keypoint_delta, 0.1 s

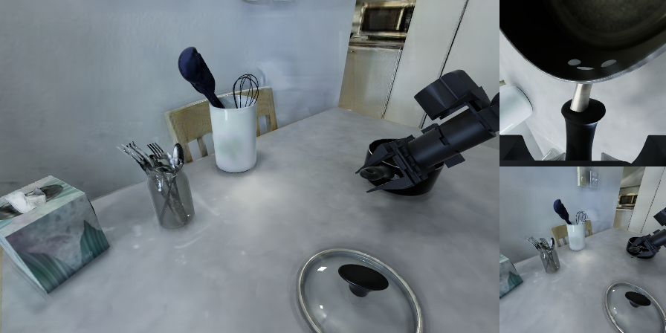R 233 289 412, -51 78 37, 39 59 -71, 40. Camera 373, -1 52 85, 100 2 0

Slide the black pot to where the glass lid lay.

R499496495502497503496494511
